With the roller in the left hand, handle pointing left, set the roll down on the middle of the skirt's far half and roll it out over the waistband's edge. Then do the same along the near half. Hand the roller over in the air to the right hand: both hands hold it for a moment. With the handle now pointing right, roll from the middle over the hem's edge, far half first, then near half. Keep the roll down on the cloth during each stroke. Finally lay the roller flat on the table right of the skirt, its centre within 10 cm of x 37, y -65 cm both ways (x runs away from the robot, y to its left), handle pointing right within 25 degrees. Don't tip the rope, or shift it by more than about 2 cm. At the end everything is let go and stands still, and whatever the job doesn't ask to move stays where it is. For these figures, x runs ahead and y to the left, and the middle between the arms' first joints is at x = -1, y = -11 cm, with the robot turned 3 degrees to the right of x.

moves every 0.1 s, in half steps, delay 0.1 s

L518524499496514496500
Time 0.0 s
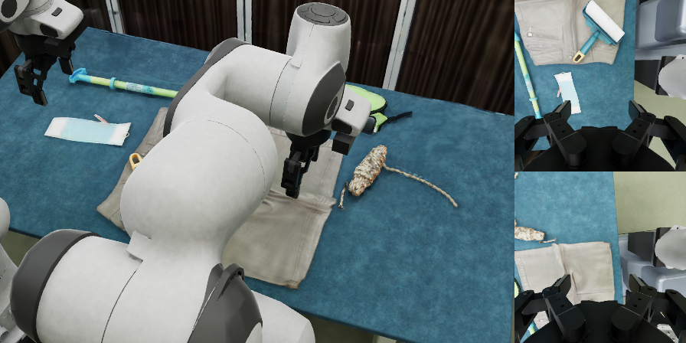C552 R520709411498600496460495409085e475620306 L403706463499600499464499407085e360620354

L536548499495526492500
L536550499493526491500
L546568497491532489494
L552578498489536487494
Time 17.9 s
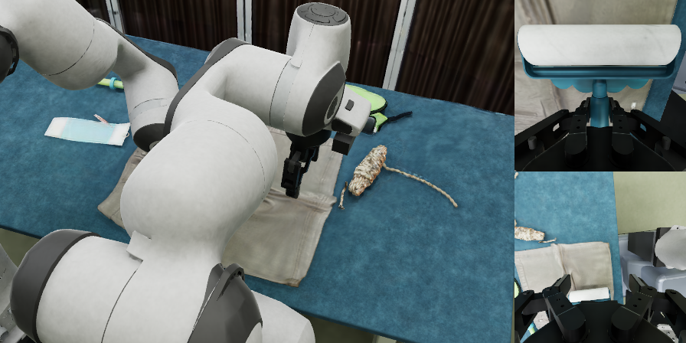C552 R520709411498600496460495409085e475620306 L462765444476597509467501405026e404620401

L500496500
L500496500
L500496500
L500496500
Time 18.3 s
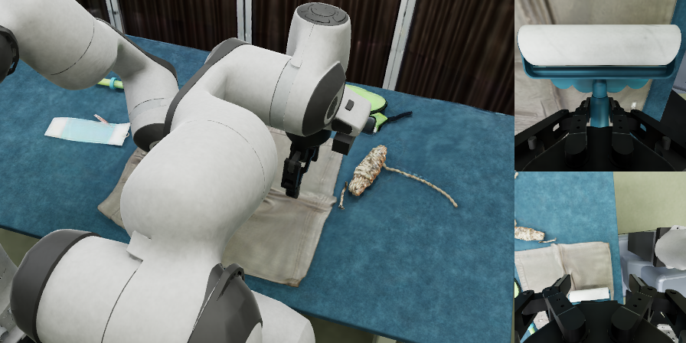C552 R520709411498600496460495409085e475620306 L462765444476597509467501406026e404620402

L492524505501500508490
L485552511503502516490
L473562514503502516490
L464564521503502514490
L456548531505500510490
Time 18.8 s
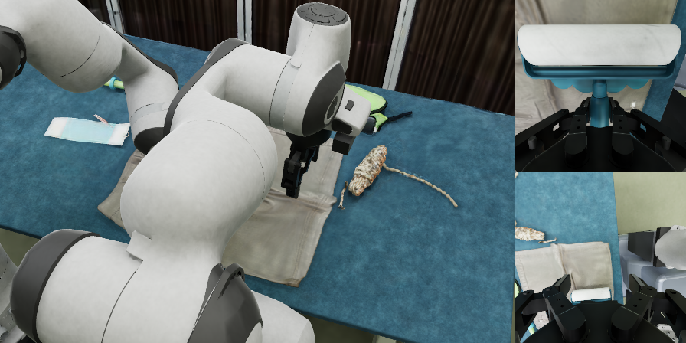C552 R520709411498600496460495409085e475620306 L459770444472596508466498406026e406621403

L447532540506500506490
L429518545506500504490
L414512546506500502490
L425506539
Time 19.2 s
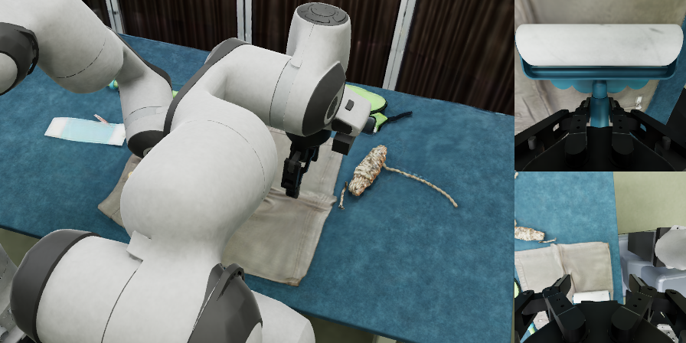C552 R520709411498600496460495409085e475620306 L449774449470595509466498406026e407622405

L417504536
L413502536
L428500529
L422500530
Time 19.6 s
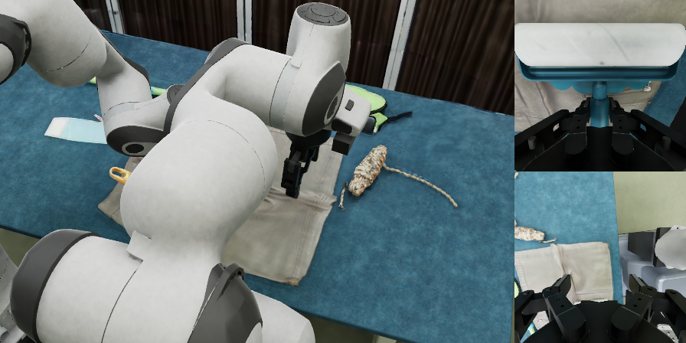C552 R520709411498600496460495409085e475620306 L440774453470595509467499406026e403621407

L417500532
L430500527
L424502529
L418502530
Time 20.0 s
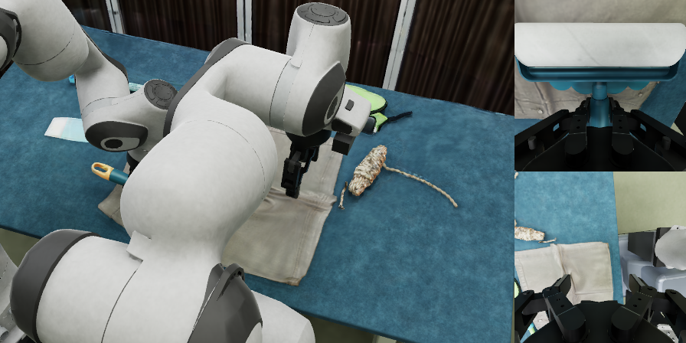C552 R520709411498600496460495409085e475620306 L428775457470595509467499406026e399619408

L430502527
L422502528
L417502532
L430502527
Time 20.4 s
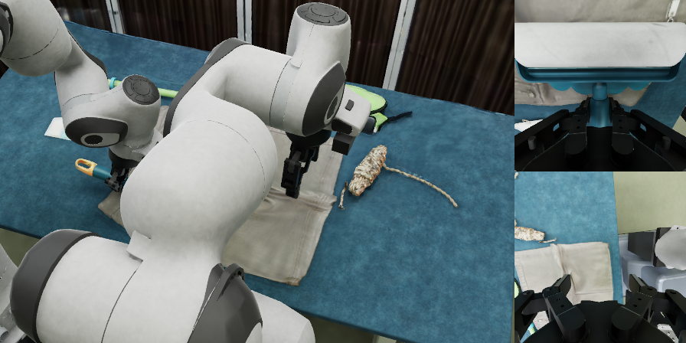C552 R520709411498600496460495409085e475620306 L418775461470595510467499406026e396619410

L424502529
L418502530
L430502527
L424504529
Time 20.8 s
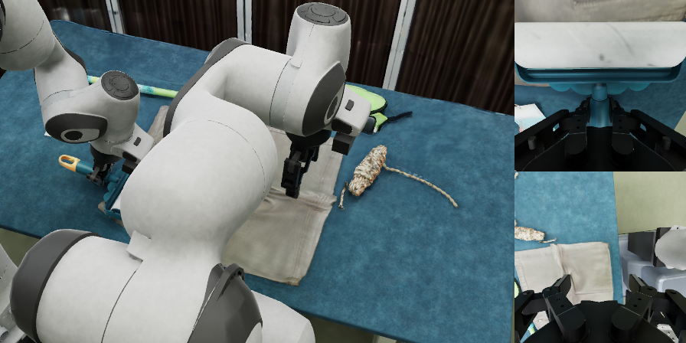C552 R520709411498600496460495409085e475620306 L409776464470595510467499406026e393619411

L418504530
L430504527
L424506529
L417508532
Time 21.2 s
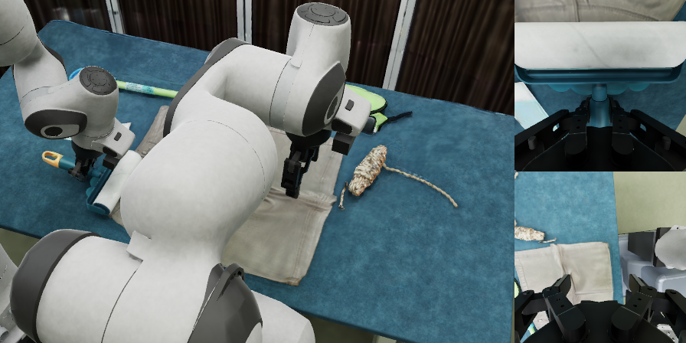C552 R520709411498600496460495409085e475620306 L398776468470595510467499406026e389618413

L430508529
L436506525
L444504522
L461478517
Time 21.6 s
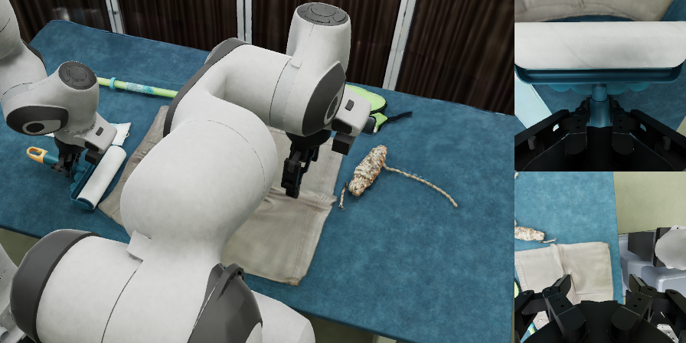C552 R520709411498600496460495409085e475620306 L389776471471595510467500406026e386618413

L471450514
L489422511500494496490
L501400508499482490490
L508392501495476484490
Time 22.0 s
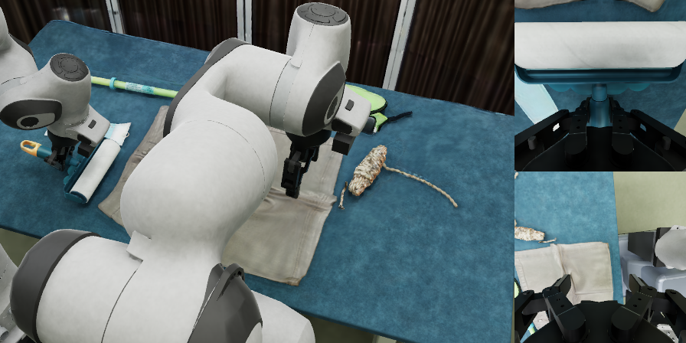C552 R520709411498600496460495409085e475620306 L389770473472596509469501405026e381616409

L532404496493474479490
L555420494494472477490
L571438491491472479490
R479508516504500506500 L585456492491474481490
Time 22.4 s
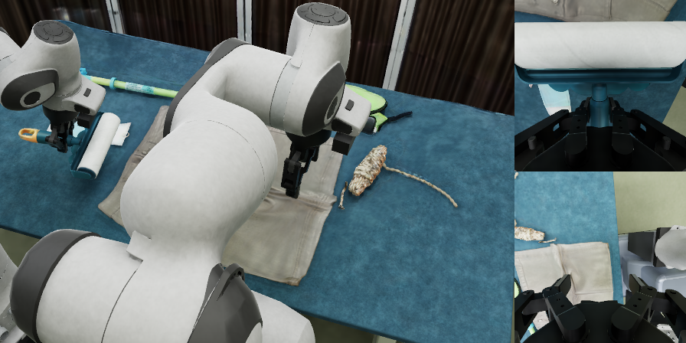C552 R520709411498600496460495409085e475620306 L395757474484599505484502401026e371613399

R459518533507500513500 L592468499491474483490
R442526548509500517500 L592476507491474483490
R432534559509500519500 L591480511489472483490
R429540561509502521500 L591484515489472485490
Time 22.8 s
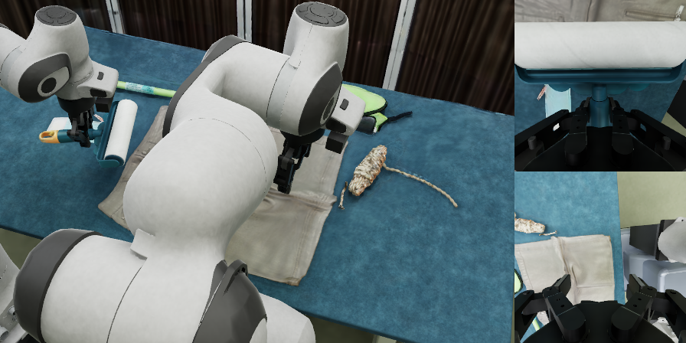C552 R512710417490600501460497408085e477619308 L411752474499600500500500400026e370613397

R429542561509502521500 L591488517489472485490
R431542561509502521494 L593492517489472487490
R431542561509504521494 L595496517489472485490
R432540559509502521500 L595498519491472485490
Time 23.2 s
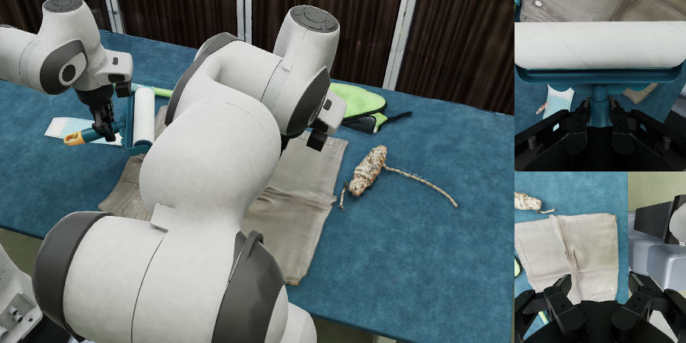C552 R504714424482598505460497408079e481617312 L423750475510600498512496401026e373613398

R429542561511502521500 L567502517488446493490
R427542563511502521500 L539506517486418503490
R434540559511500521500 L517510515485408507490
R434542559511500521500 L509510513483396509490
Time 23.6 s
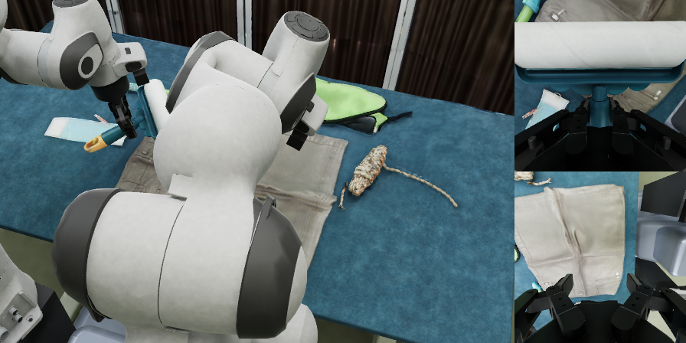C552 R492719434471595511459498409079e485615319 L431749476515599496548489413026e377613400

R433542561511500521500 L505508512481388509490
R438540558509500519500 L503508512483394509490
R435540561509500521495 L505506512483390511490
R435538567511500521495 L505506510481386511490
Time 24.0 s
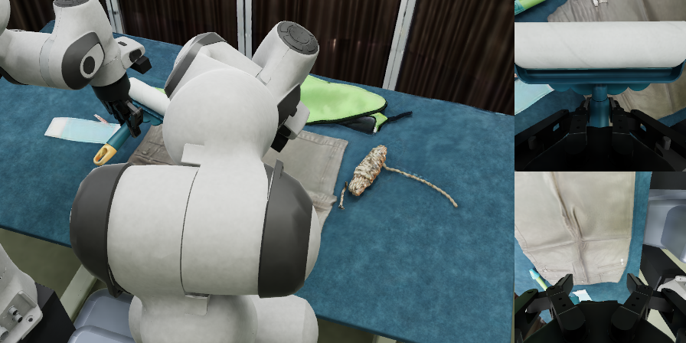C552 R483723440463592515459498409077e487613326 L431749476515599496582485445026e377613400

R441534568511500521500 L505508510483392511490
R439536570511498521500 L505508508481390511490
R436538574511498521500 L503508508481386511490
R443538570511500519500 L503508508481392509490
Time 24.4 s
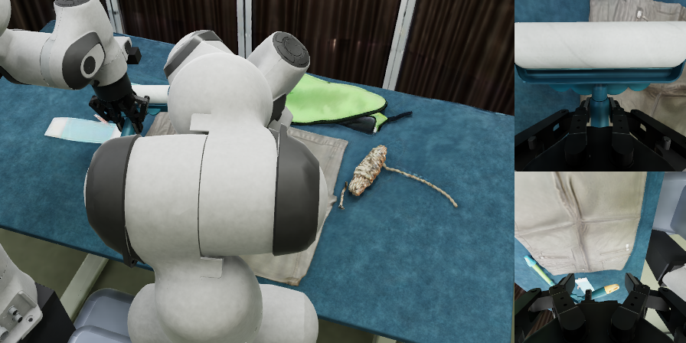C552 R473727447453586520459499409074e489612335 L431749476515599496599485498026e378613400

R440540574511500517500 L505508508481390509490
R441540572511500517500 L505508508481390509490
R443538570509500517500 L505508508483396509490
R460532555507500511500 L505508508485424509490
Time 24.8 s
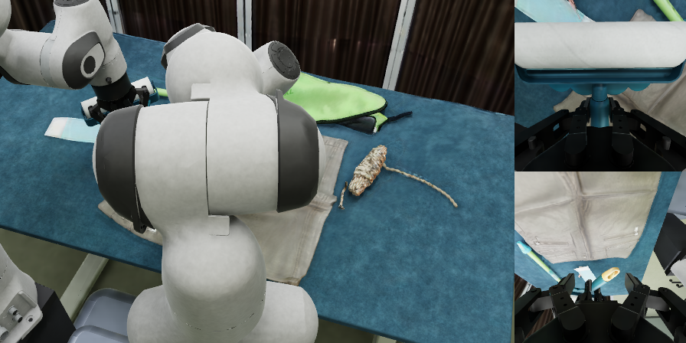C552 R463731456444579525459499409074e488613346 L431749476515599496583489554026e378613399

R468530550507500509494 L505508508487436507490
R473526546507500509494 L505508508489442507490
R473522542507500509500 L506508506489446507490
R475520538506500506500 L506508506489452507490
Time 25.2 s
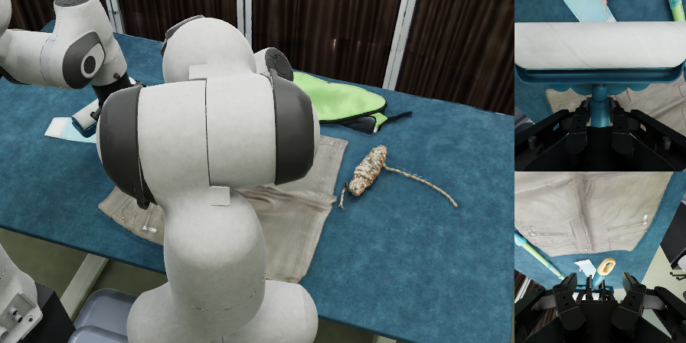C552 R459734461441576527458499409068e488614353 L431749476515599497565493575026e378613399

R477520534504500504500 L506510506492460505490
R478518530504500504500 L506510506492466505490
R480518529 L506510506492468505490
R480516527504500504500 L506510506492470505490
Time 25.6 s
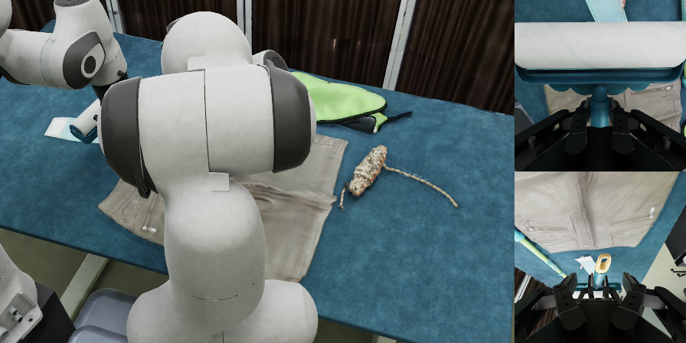C552 R456735463439574528458499409068e487614356 L431749476515599497552495585026e378613399

R480516527504500504500 L506508506492470505490
R484516525 L506508506494476506490
R487514519 L506508506494482506490
R491512515 L506508506496490506490
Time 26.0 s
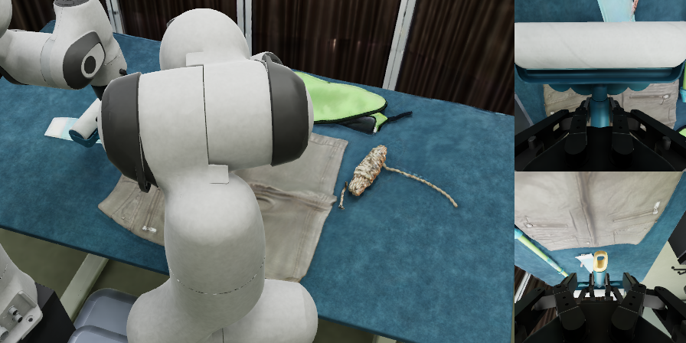C552 R455735465438573528458499409068e487615358 L431749476515599497544496590026e378613399

R493510514 L506508506496492506490
R493510514 L506508506496494506490
R493508512 L505508508496496504490
R495510512 L504508506496498504490
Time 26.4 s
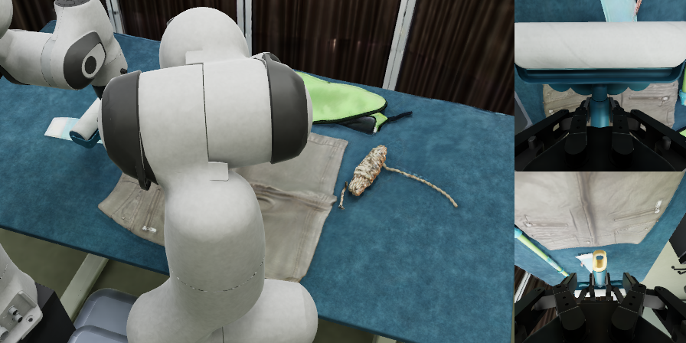C552 R454736466437573528458500409068e487615360 L432749477514599496542497591026e379614400

R497508508 L502506504
R500506506 L502504502
hold
hold
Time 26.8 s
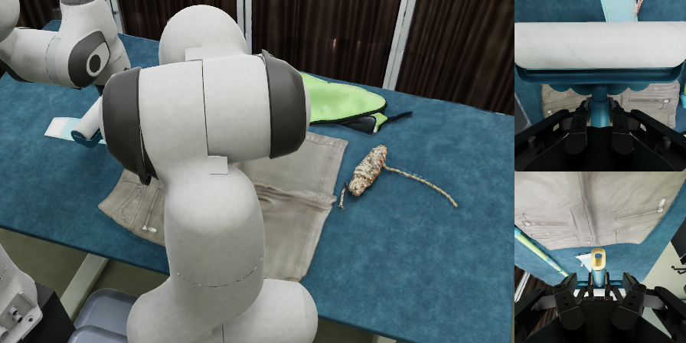C552 R454737467437573528459500409068e487616361 L432750477513599495542499591026e381614401

hold
R500496498 L500496498
R500496498 L500498498
R500496496 L500498498
R500496496 L500498498
R500496496 L500498498
R500496496 L500498498
R500496496 L500498498
R483516509498500498490 L500498498
R469532518496498496490 L500498498
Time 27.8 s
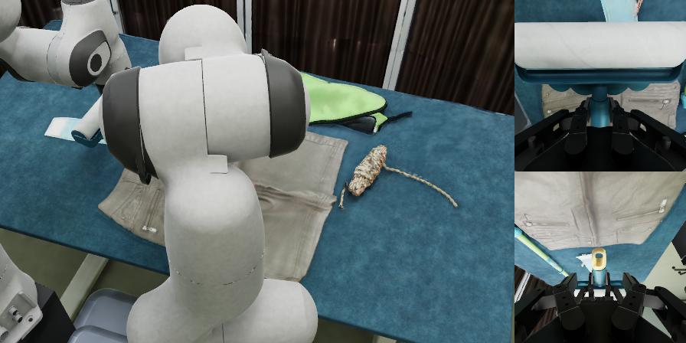C552 R454737467438573529458500409065e486616362 L432750477513599495542499591026e381614402

R460542523494498496493 L498498498
R458552525494498498495 L498498498
R464554527494500498495 L498498498
R472550526496502500495 L498498498
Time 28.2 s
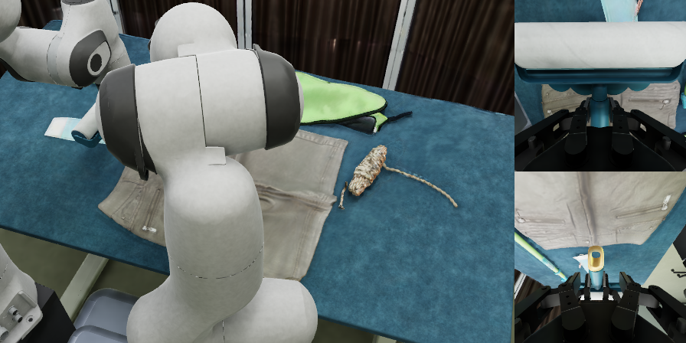C552 R447742468439574527460500408053e484618366 L432750477513599495541499591026e381614401

R480544525
R484536523
R489528519
R491526519
